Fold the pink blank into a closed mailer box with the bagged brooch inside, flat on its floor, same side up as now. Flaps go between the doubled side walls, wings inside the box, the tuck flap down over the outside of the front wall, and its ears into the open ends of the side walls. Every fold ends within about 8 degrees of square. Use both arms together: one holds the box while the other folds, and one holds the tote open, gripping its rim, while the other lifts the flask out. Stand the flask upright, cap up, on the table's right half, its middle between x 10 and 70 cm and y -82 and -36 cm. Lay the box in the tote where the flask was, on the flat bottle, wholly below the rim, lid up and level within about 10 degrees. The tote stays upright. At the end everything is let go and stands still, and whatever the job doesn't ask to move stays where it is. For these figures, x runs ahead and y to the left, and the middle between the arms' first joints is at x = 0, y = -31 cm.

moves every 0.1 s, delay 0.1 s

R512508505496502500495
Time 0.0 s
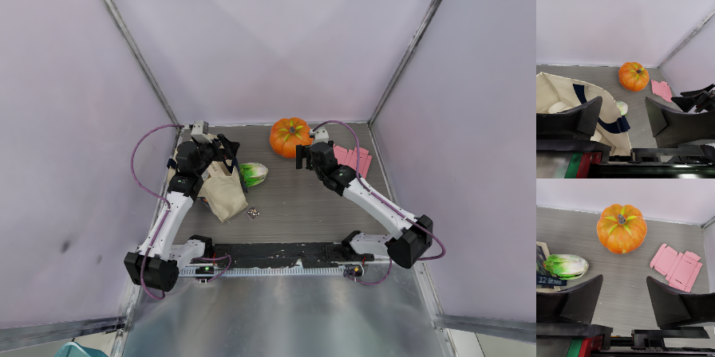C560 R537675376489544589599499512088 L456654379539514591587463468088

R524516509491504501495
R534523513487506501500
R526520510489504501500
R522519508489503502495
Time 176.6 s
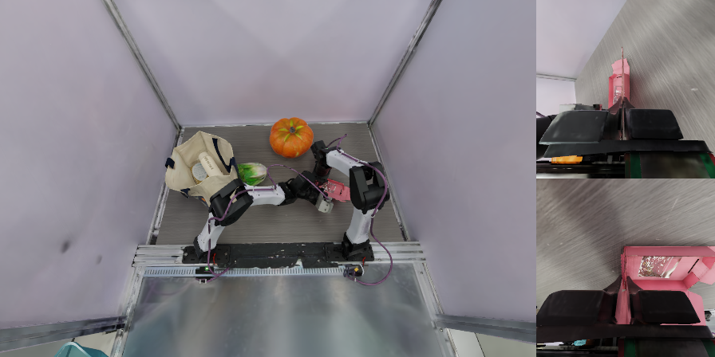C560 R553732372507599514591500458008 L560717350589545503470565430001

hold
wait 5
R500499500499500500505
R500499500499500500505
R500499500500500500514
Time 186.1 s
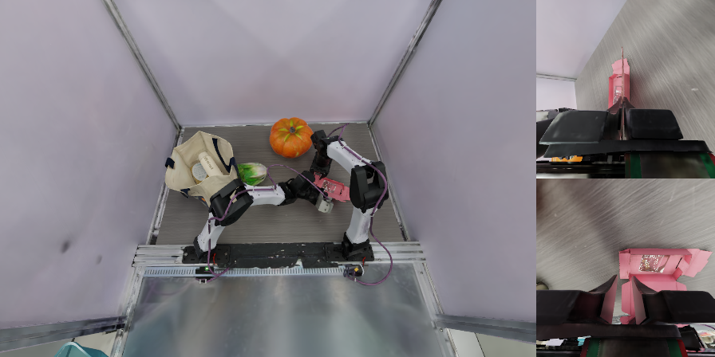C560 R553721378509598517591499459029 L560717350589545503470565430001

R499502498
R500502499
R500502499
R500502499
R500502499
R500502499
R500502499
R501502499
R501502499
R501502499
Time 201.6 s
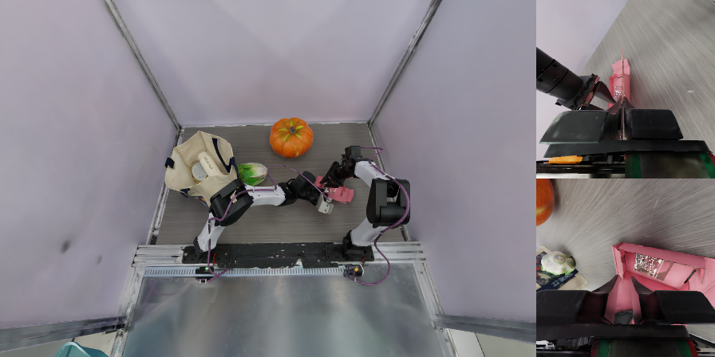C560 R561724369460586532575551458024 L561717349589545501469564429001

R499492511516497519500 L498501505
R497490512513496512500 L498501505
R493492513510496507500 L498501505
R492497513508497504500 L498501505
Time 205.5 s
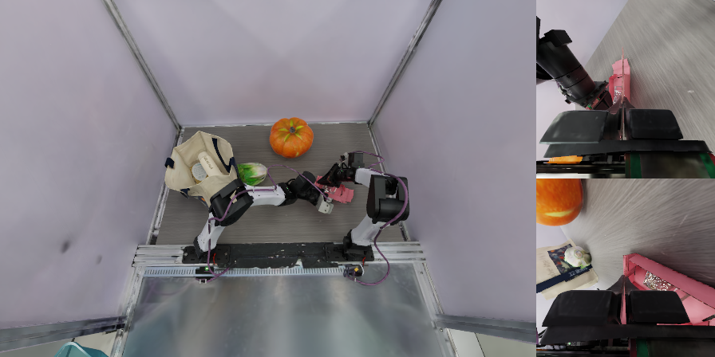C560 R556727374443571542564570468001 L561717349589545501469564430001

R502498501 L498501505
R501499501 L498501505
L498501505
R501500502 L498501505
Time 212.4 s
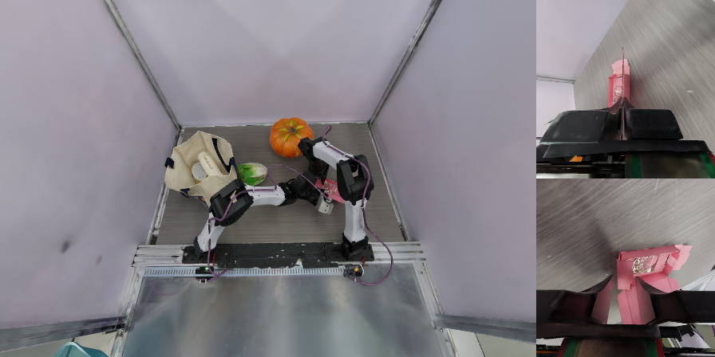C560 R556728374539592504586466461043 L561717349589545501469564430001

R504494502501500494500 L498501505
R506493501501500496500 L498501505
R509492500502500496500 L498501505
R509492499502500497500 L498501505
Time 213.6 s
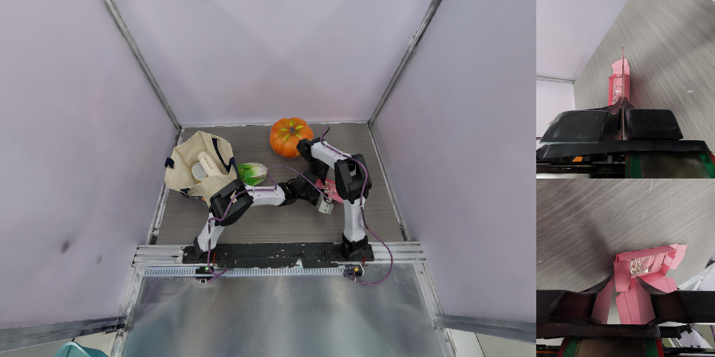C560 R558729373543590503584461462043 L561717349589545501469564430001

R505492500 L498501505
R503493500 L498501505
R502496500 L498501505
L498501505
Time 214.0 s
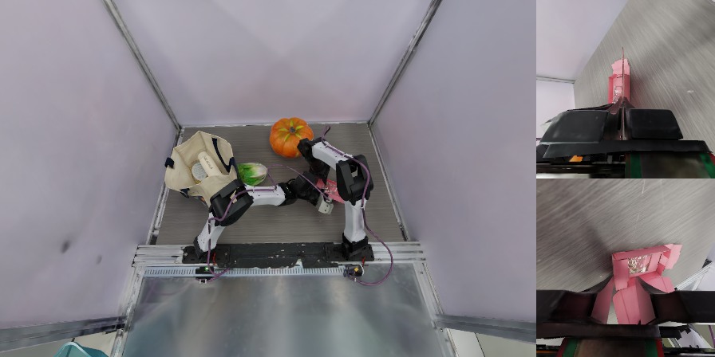C560 R559727373545589505583461461043 L561717349589545501469564430001

R501502499 L498501505
R501502499 L498501505
R500502499 L498501505
R500502499 L498501505
R500502499 L498501505
R500502499 L498501505
R500502499 L498501505
R500502499 L498501505
L498501505
L498501505
L498501505
L498501505
L498501505
L498501505
L498501505
L498501505
R501502499499500500493 L498501505
R501502500499500500493 L498501505
R500503500499500500489 L498501505
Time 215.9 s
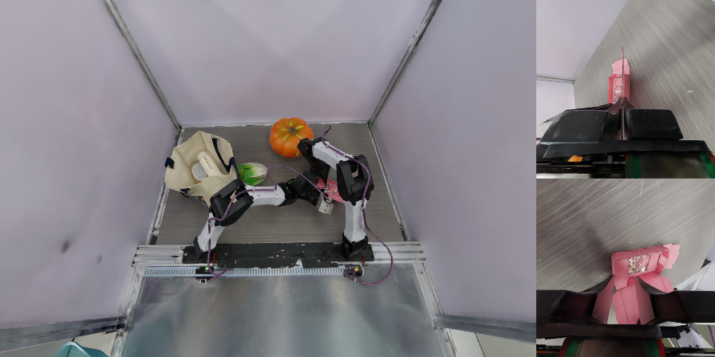C560 R559726373545589505583461461040 L561717349589545501469564430001

R499503500499500500494 L498501505
R499503501499500500490 L498501505
R499503501499500499494 L498501505
R500502500499500499495 L498501505
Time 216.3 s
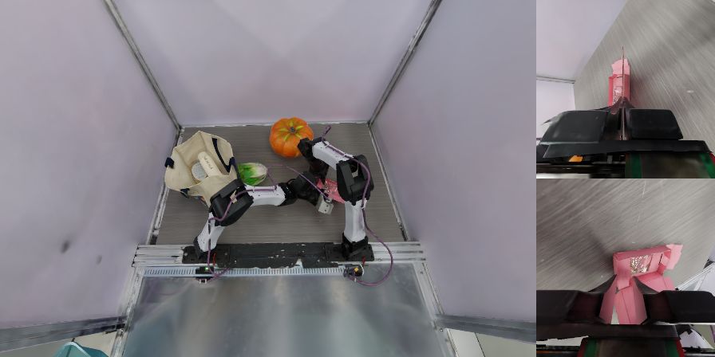C560 R558727374543590505584462460029 L561717349589545501469564430001

L498501505
R501502500501500506500 L498501505
R501503500504500514500 L498501505
R501504499506500521495 L498501505
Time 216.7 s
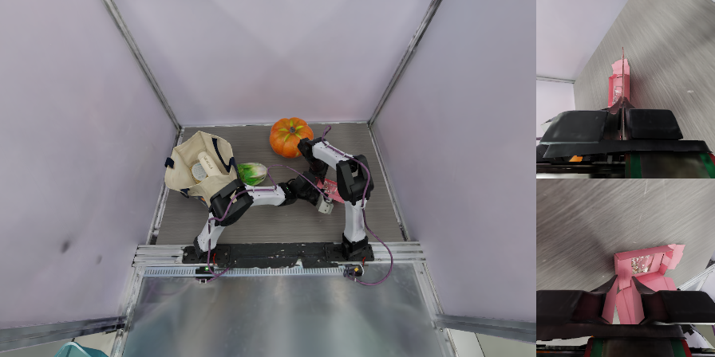C560 R558728374541591505584464459027 L561717349589545501469564430001

R501500500508499525495 L498501505
R500498501508498524494 L498501505
R500498501507496521500 L498501505
R500498501504495515495 L498501505
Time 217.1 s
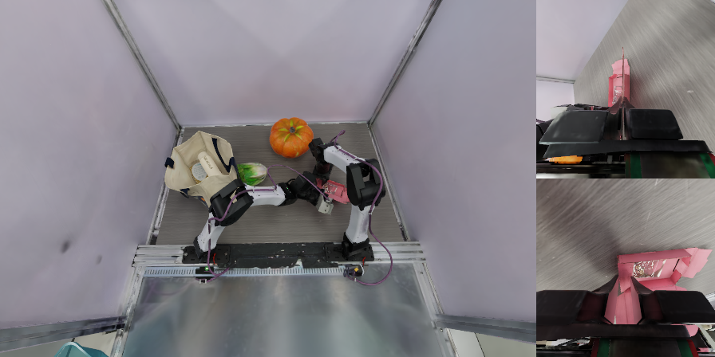C560 R558730374519598511588488454023 L561717349589545501469564430001

R500498501502495509500 L498501505
R500499501501495505500 L498501505
R500499500501496503500 L498501505
R500499500501496502500 L498501505
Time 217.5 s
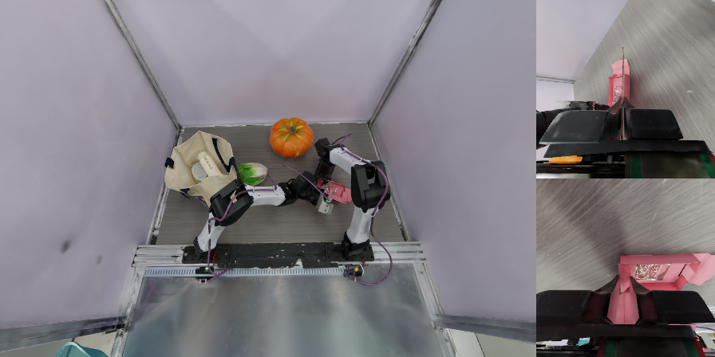C560 R558731374509599513589498454020 L561717349589545501469564430001

R501498500501497501500 L498501505
R501498500501497501500 L498501505
R501498500501497501500 L498501505
R501498500501497501500 L498501505
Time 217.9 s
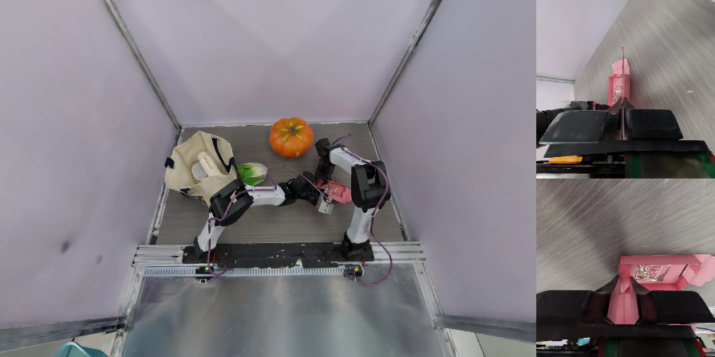C560 R558731374508599513589499455020 L561717349589545501469564430001

R501498500 L498501505
R501497500 L498501505
R501497500 L498501505
R501497500 L498501505
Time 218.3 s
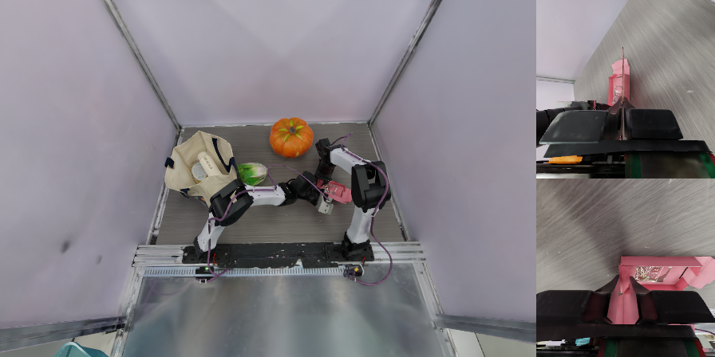C560 R558731374507599513590500457020 L561717349589545501469564430001

R501497500 L498501505
R501497500 L498501505
R501497500 L498501505
R501497500 L498501505
R501497500 L498501505
R501498500 L498501505
R501498500 L498501505
L498501505
L498501505
L498501505
R500500500 L498501505
R500501501 L498501505
R500502501 L498501505
R500503501 L498501505
R499504501500500499492 L498501505
R498505501500500499492 L498501505
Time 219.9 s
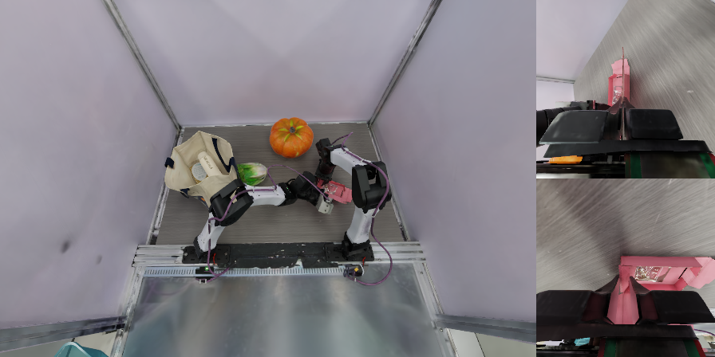C560 R557731374506599514590500457019 L561717349589545501469564430001

R498505501500500499492 L498501505
R499504501 L498501505
R499504501 L498501505
R499505501 L498501505
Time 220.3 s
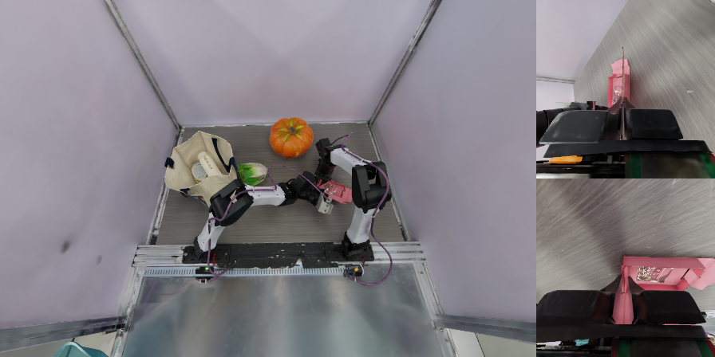C560 R557731374505599514591502458012 L561717349589545501469564430001

R499505501 L498501505
R499504501 L498501505
R499505501 L498501505
R499504501 L498501505
R499504501 L498501505
R500504501 L498501505
R501504502 L498501505
R501504501 L498501505
R501504501 L498501505
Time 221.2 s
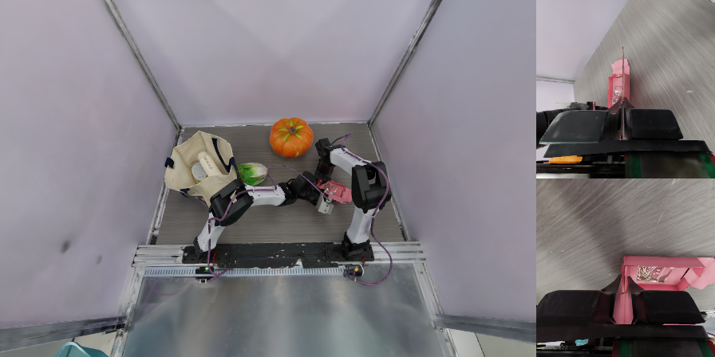C560 R557731374506599514590501457011 L561717349589545501469564430001

R501504501 L498501505
R500503501 L498501505
R500502501 L498501505
L498501505
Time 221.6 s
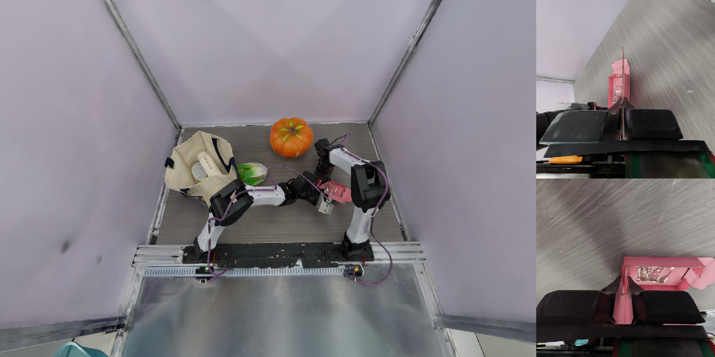C560 R557731374507599514590500457011 L561717349589545501469564430001

L498501505
L498501505
L498501505
L498501505
R499500500 L498501505
R499500500500500501495 L498501505
R498500500500500501495 L498501505
L498501505
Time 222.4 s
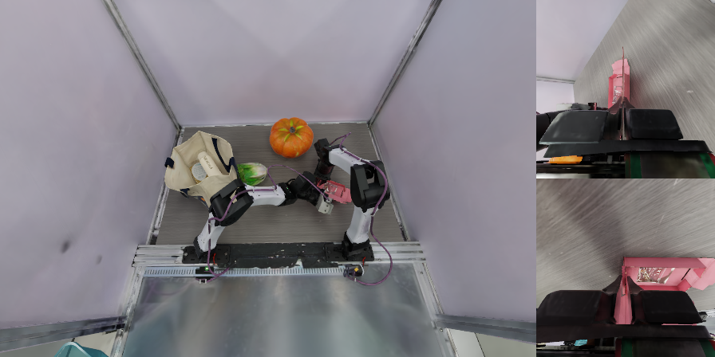C560 R556732374507599514590500457009 L561717349589545501469564430001

L498501505
L498501505
L498501505
L498501505
L498501505
L498501505
L498501505
L498501505
L498501505
R501499499500500500506 L498501505
R502499499500500500506 L498501505
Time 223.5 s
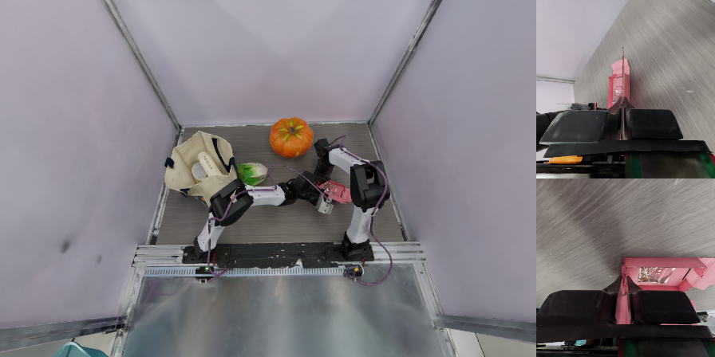C560 R556732374507599514590500457008 L561717349589545501469564430001

R503499498500500500512 L498501505
R503499499501500501508 L498501505
R503498499501500501513 L498501505
R502498500501500502508 L498501505
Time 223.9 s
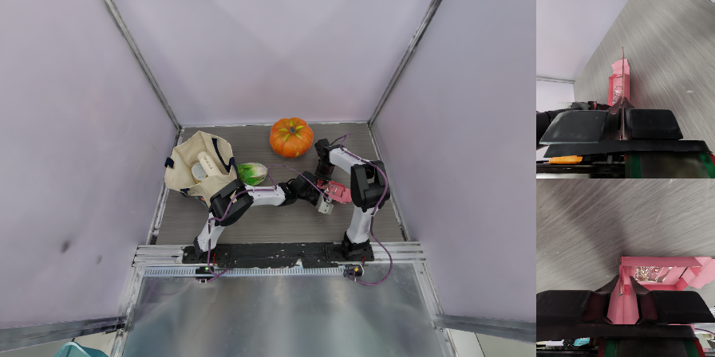C560 R558732374508599513590498457021 L561717349589545501469564430001

R501498500502501502506 L498501505
R499498501502501502500 L498501505
R499498501502501502500 L498501505
R499498501502501502500 L498501505
R498498501502501502500 L498501505
R498498501502501502500 L498501505
R499498501 L498501505
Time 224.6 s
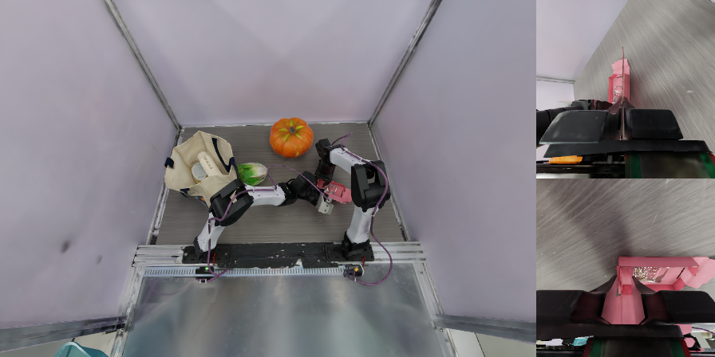C560 R558732373508599512591497458028 L561717349589545501469564430001

R499498501 L498501505
R499497501 L498501505
R499497501 L498501505
R499497501 L498501505
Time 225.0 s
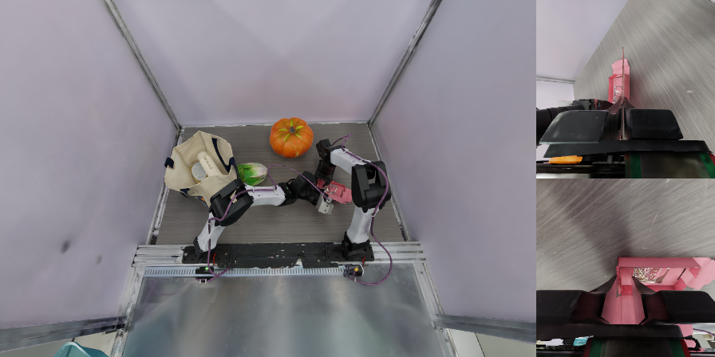C560 R558732373508599513590499457028 L561717349589545501469564430001

R499497501 L498501505
R499497501 L498501505
R499498501 L498501505
R499498501 L498501505
L498501505
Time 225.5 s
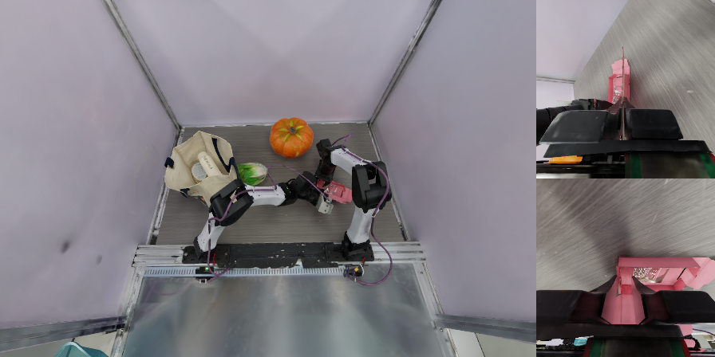C560 R559731373507599513590499457028 L561717349589545501469564430001

L498501505
L498501505
R497499501 L498501505
R496498502 L498501505
R496492502 L498500505
R496486502 L498501505
R496479502 L498501505
R497474503 L498501505
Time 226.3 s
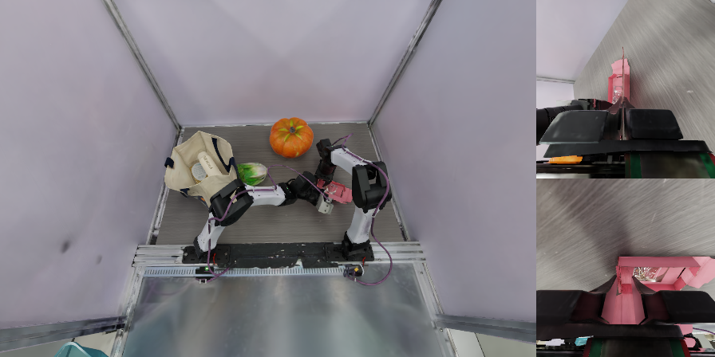C560 R558731373507599513590499456028 L561717349589545501469564430001

R497478504 L498501505
R497485505 L498501505
R506492502 L498501505
R516494500 L498501505
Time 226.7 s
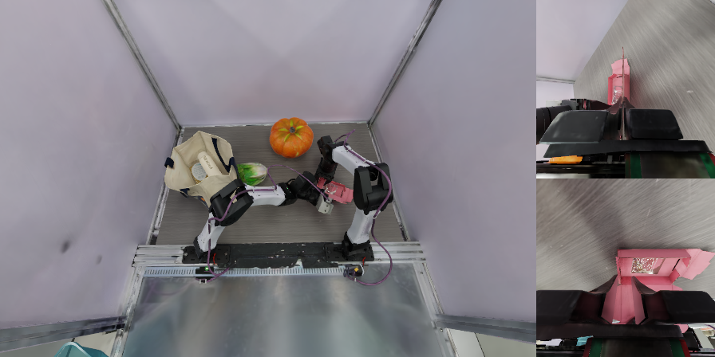C560 R559726372508599511590498456028 L561717349589545501469564430001

R525494499503499500495 L498501505
R530496495502498500500 L498501505
R526499494501496500500 L498501505
R515501498501495501500 L498501505
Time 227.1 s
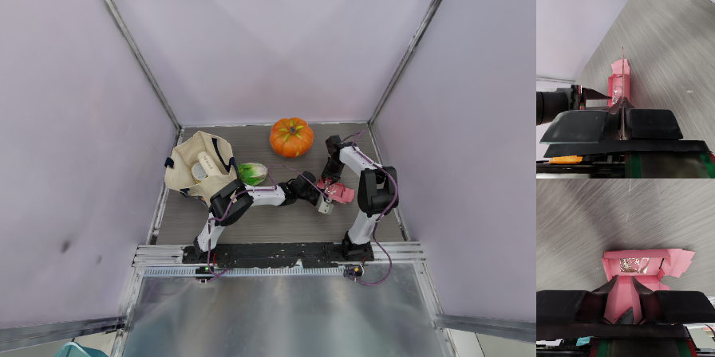C560 R567724371508599512588498453024 L561717349589545501469564430001

R510502499501495501500 L498501505
R508502499501495501500 L498500505
R509502500501496501500 L498501505
R508501501502496502500 L498501505
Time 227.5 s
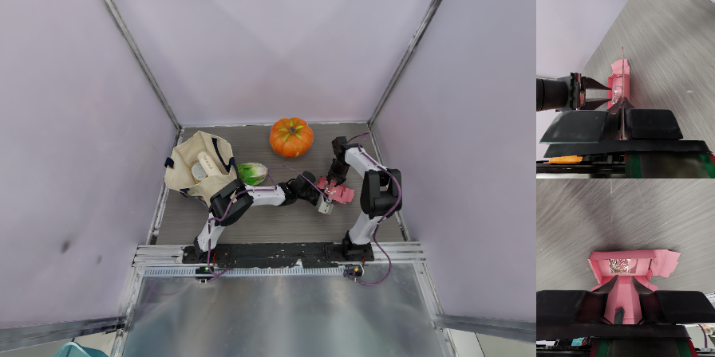C560 R572724369509599511589497454024 L561717349589545501469564430001

R507501502502496502500 L498501505
R505502502502496502500 L498501505
R505502503502496502500 L498501505
R504502503502497502500 L498501505
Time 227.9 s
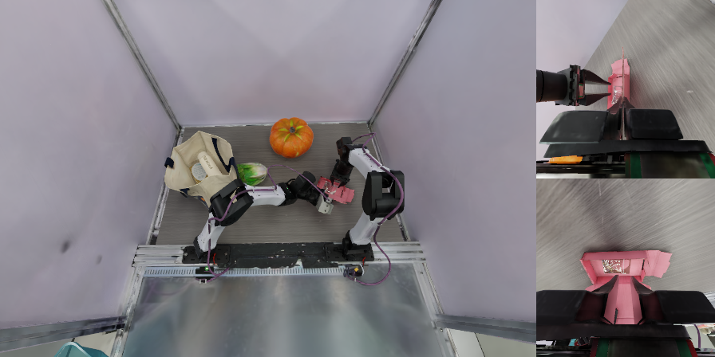C560 R575723367509599511589497454024 L561717349589545501469564430001

R502502504502497502500 L498500505
R499502505502497502500 L498501506
R497502506502496502500 L498501505
R496502506502497502500 L498501505
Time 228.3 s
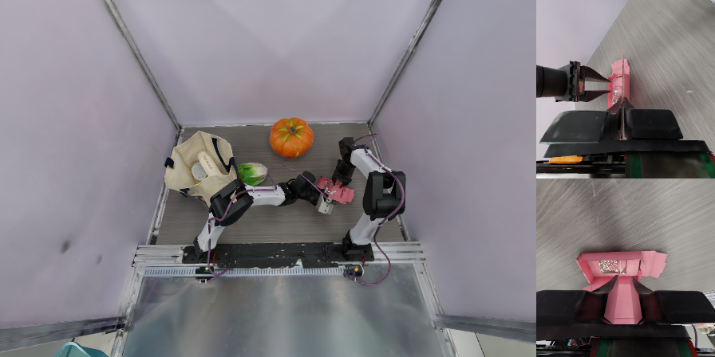C560 R577723367509599511589497455024 L561717349589545501469564430001

R496502506503497502500 L498501505
R496502506503497502500 L498501506
R497502505502498501500 L498501505
R498501504 L498501505
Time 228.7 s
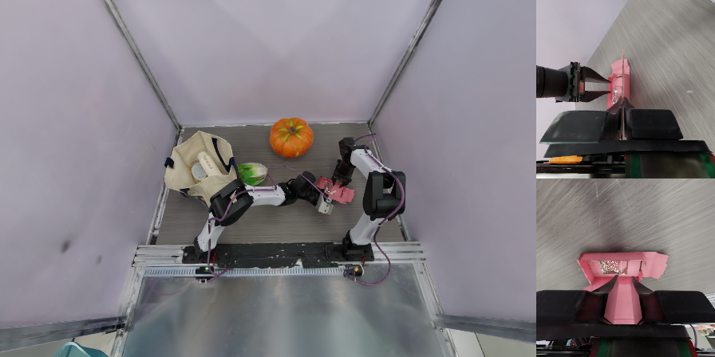C560 R576723367508599512590498456024 L561717349589545501469564430001

R499501503 L498501505
R499501502 L498501505
L498501505
L498501505
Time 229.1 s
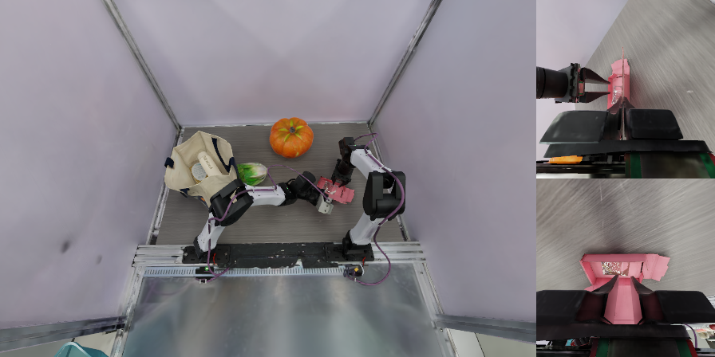C560 R576724368507599513590499456024 L561717349589545501469564430001

L498501505
L498501505
R497503503500500500486 L498501505
R494505506500500500486 L498501505
R492508509500500500480 L498501505
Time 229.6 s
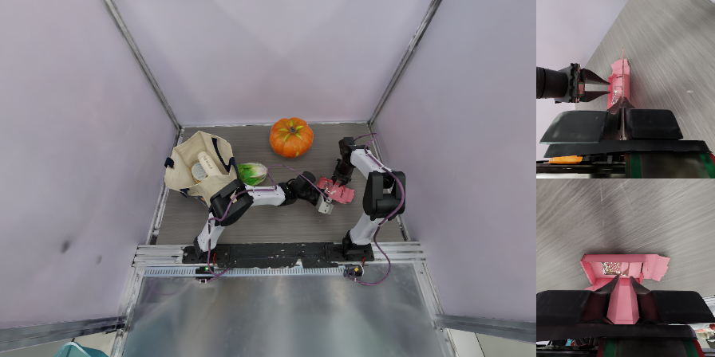C560 R576724369507599514590499457015 L561717349589545501469564430001

R489510511499500500489 L498501505
R491512510499500500495 L498501505
R494511510 L498501506
R497509511 L498501505
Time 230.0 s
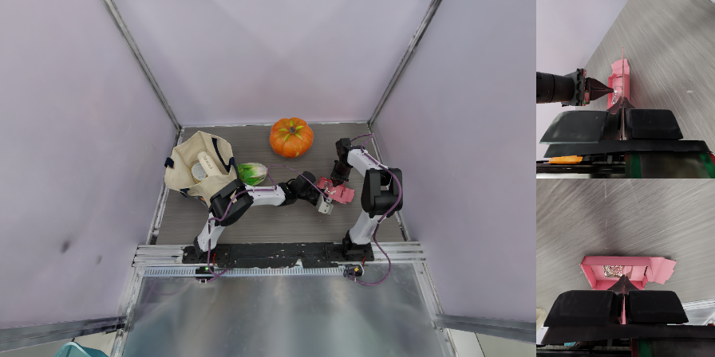C560 R574727369507599511591498458000 L561717349589545501469564430001

R497509510 L498501505
R498509507 L498501505
R498507504 L498501505
R498506502 L498501505
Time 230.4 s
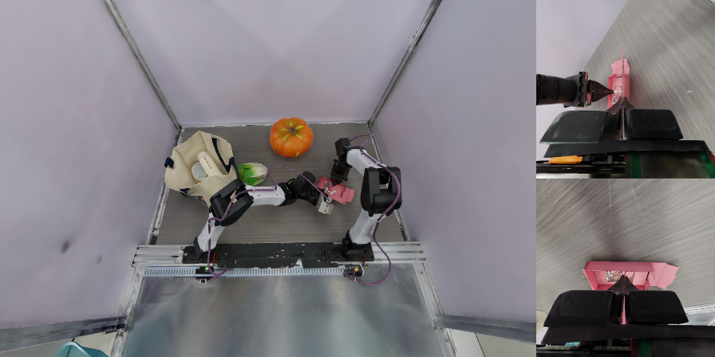C560 R574728371507599514591500458000 L561717349589545501469564430001

R499505502 L498501505
R500505504 L498501505
R501506505 L498501505
R501505507 L498501505
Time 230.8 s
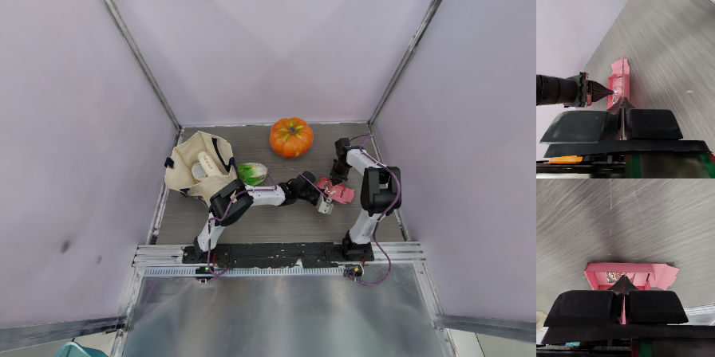C560 R574729372507599514591500458000 L561717349589545501469564430001

R502503510 L498501505
R502500512 L498501505
R501498512 L498501505
R501498510 L498501506
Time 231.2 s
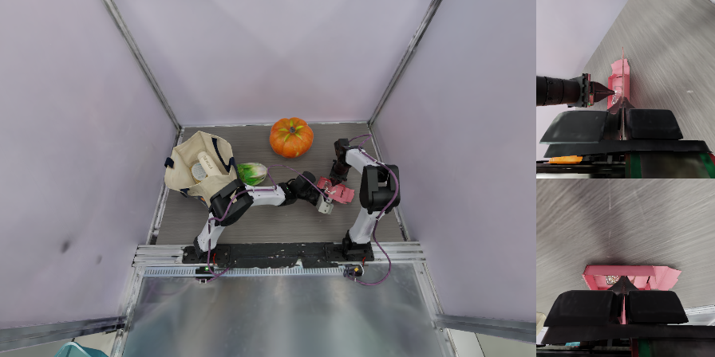C560 R574730372507599512591499458000 L561717349589545501469564430001

R501499508 L498501505
R501499507 L498501505
R501499507 L498501505
R501499507 L498501505
R501499506 L498501505
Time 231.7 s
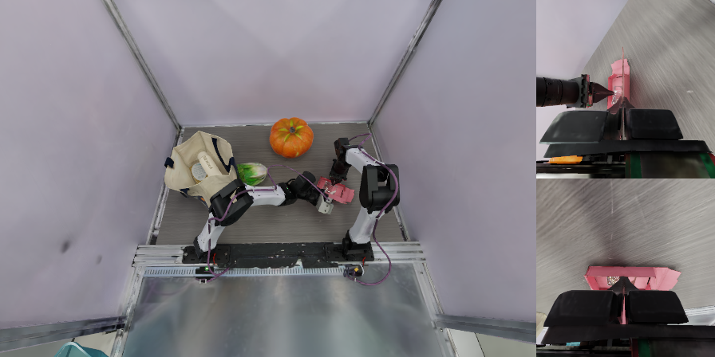C560 R574730373507599513591499458000 L561717349589545501469564430001

R501499503 L498501505
L497501505
L498501505
L498501505
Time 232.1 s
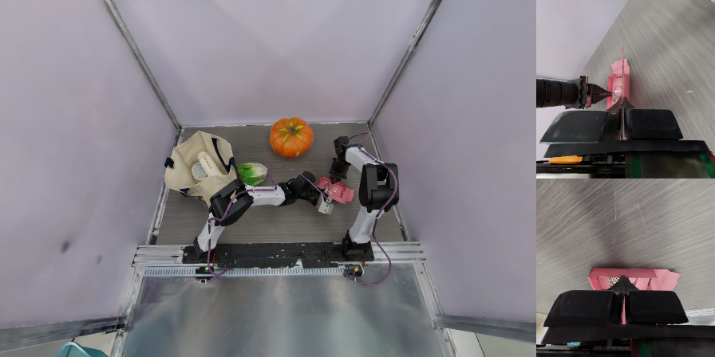C560 R574730375507599514591500458000 L561717349589545501469564430001

L498501505
L498501505
L498501505
R501500501 L498501505
R502500503 L498501505
R501500503 L498501505
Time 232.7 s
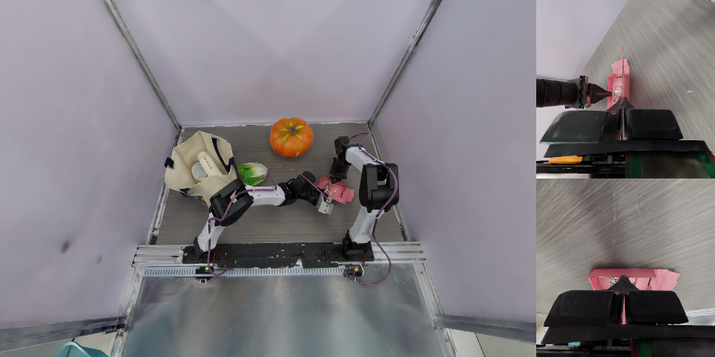C560 R574730375507599514591500458000 L561717349589545501469564430001

R501501502 L498501505
L498501505
L498501505
L498501506
L498501505
L498501506
L498501505
L498501505
L498501505
R498499494 L498501505
R495497490 L497501505
R495491488 L498501505
R495486487 L498501505
R499484486500500500520 L498501505
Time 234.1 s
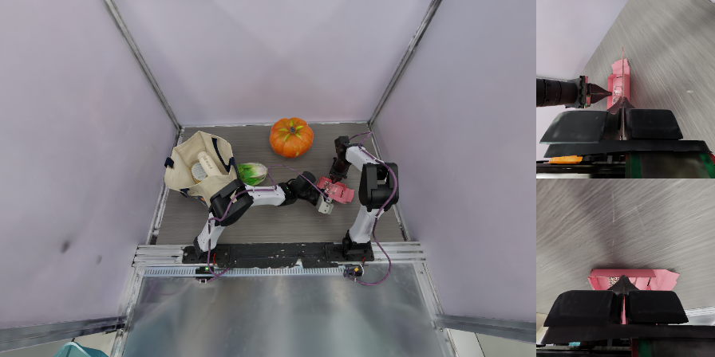C560 R575730375507599513590499457000 L561717349589545501469564430001

R500484485501500500520 L498501505
R502487485501500500518 L498501505
R502490484 L498501505
R503492482 L498501505
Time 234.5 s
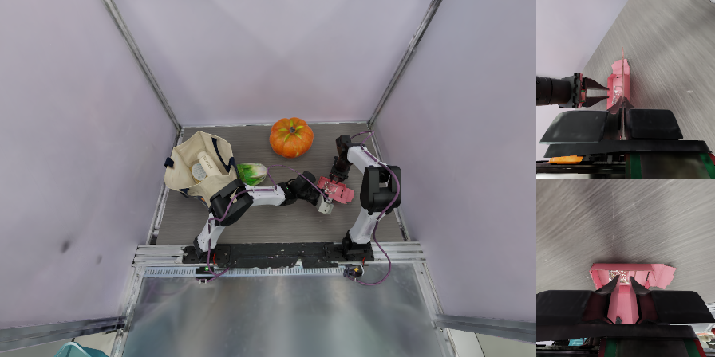C560 R575726374507599515590500457019 L561717349589545501469564430001

R504493482 L498501505
R504494484 L498501505
R502495487 L498501505
R501496488 L498501506
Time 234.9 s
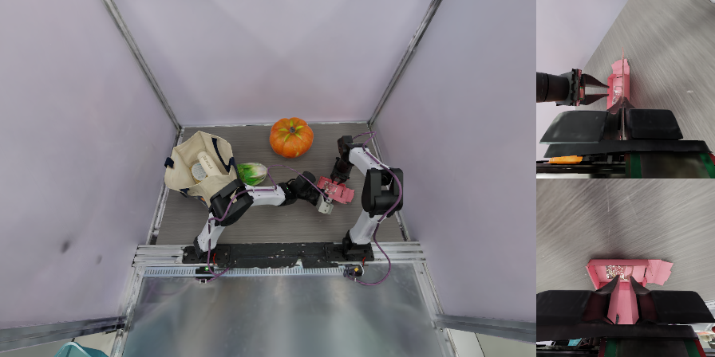C560 R576725372507599515590500456019 L561717349589545501469564430001

R500497489 L498501505
R500497489 L498501505
R500497490 L498501505
R500497492 L498501505
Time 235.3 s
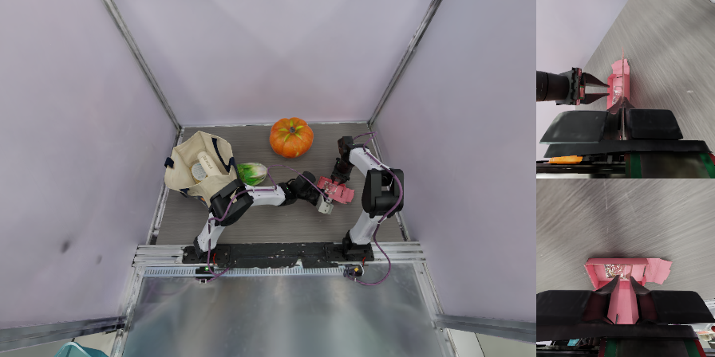C560 R576724371507599514590500456019 L561717349589545501469564430001

R500498496 L498501505
R500500498 L498501505
R500501499 L498501505
R499501499 L498501505
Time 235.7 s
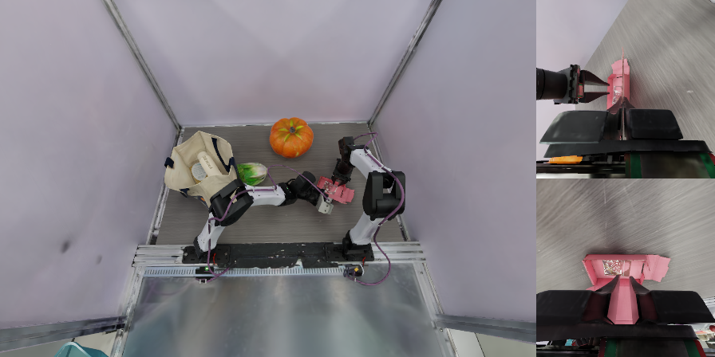C560 R576723369507599515590500457019 L561717349589545501469564430001

L498501505
L498501506
R509499494502500506500 L498501505
R518497488505500512500 L498501505
R528496483508500518507 L498501505
R530494486512499521507 L498501505
